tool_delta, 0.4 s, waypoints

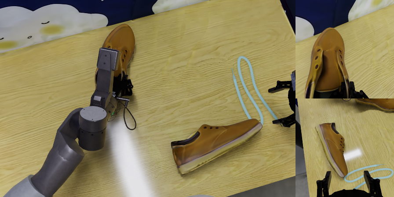R 307 842 244, -61 79 -2, -3 0 100, 70. L -69 973 364, 24 67 71, 96 -9 -25, 9. Camera 1051, 0 95 30, 100 0 0

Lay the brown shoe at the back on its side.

R500500501500500500501 L513502493499503500491
